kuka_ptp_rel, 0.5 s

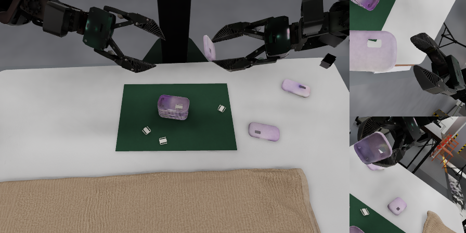R joints -71 -73 100 -122 -103 13 18, 352 -46 196, 20 92 -35, 58 -40 -71, 61. L joints -61 69 -83 -108 69 17 -53, 333 89 176, -17 -91 -37, -88 -3 47, 46. Camera 715 -23 559, -47 1 -88, 4 100 -1

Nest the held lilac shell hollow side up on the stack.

R: PTP_REL {A1 9.09, A2 2.68, A3 -2.35, A4 5.81, A5 8.86, A6 -10.66, A7 15.98}
R: GRIP(61.8)
L: PTP_REL {A1 7.09, A2 -2.92, A3 -0.21, A4 0.38, A5 9.36, A6 -8.19, A7 3.43}
L: GRIP(36.0)
